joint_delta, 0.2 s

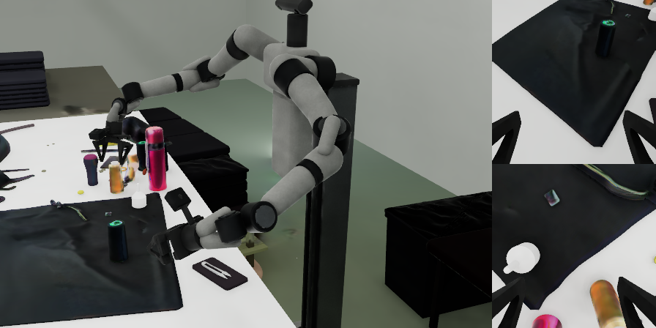R joints -28 53 -23 -90 0 47 -62, 549 -363 165, 17 20 -97, 73 -69 -1, 79. L joints -8 66 -9 -74 44 -16 -73, 518 393 219, 45 -78 -43, -87 -50 0, 89. Torso joints 700. Base. Camera 735 1529 824, -32 -88 -34, -94 34 0

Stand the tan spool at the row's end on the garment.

R499510515561482462479501 L500500500500500500500501
